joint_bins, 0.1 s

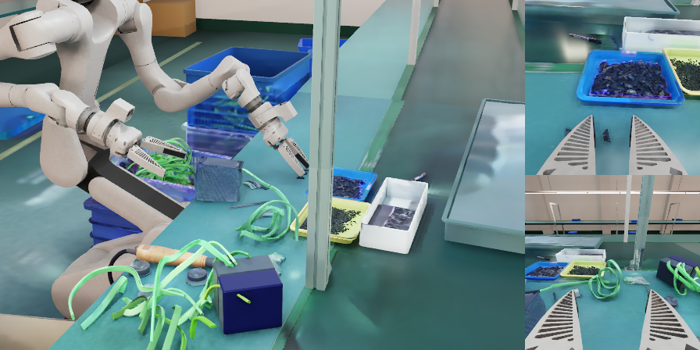R joints -143 3 9 -166 6 -25 6, 356 -263 196, 93 0 -37, 0 -100 0, 119. L joints 61 10 4 -115 -55 79 46, 606 175 44, 65 -4 -76, -3 -100 3, 62. Camera 1036 -1714 820, -27 88 -38, 96 29 0

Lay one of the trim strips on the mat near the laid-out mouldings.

128 128 128 128 128 128 128 253 103 154 154 141 113 127 106 135
